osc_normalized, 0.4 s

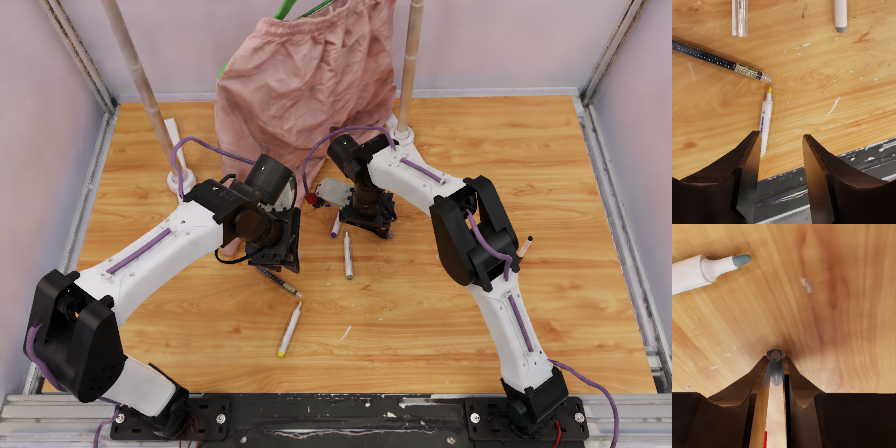R 370 -74 13, 1 4 -100, 97 -24 0, 11. L 242 104 130, 25 -28 -93, -15 -96 25, 33. Camera -171 -9 979, 50 3 -86, 0 -100 -3

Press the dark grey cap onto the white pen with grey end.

[0.054, -0.239, 0.154, 0.126, -0.045, -0.182, 1.00, 0.157, -0.214, -0.079, 0.087, 0.016, 0.086, 0.22]
